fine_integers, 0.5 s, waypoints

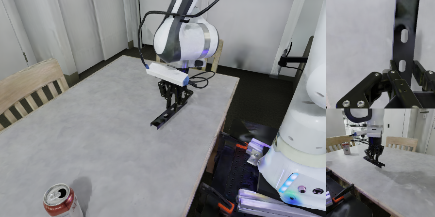R 394 -119 83, 5 12 -99, 98 -18 3, 31. Camera 144 493 558, 34 -73 -59, -90 -43 0
39444,-11880,8339,-23642,-19746,-1811,3117

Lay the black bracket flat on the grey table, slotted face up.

51845,-5319,6814,-21676,-21276,-1481,21
